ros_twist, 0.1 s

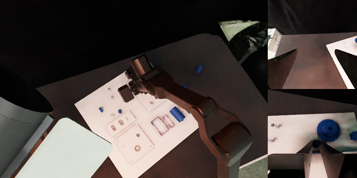R 487 -141 35, 50 12 -86, 22 -97 0, 13. L 354 242 279, 74 -2 -67, -4 -100 -1, 86. Camera 151 -6 778, 39 -14 -91, -36 -93 -1

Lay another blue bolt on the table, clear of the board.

right_twist: {linear: {x: -0.002, y: 0.001, z: 0.052}, angular: {x: 0.00, y: 0.00, z: 0.00}}
right_gripper: {position: 0.006}
left_twist: {linear: {x: 0.000, y: 0.000, z: 0.000}, angular: {x: 0.00, y: 0.00, z: 0.00}}
left_gripper: {position: 0.086}
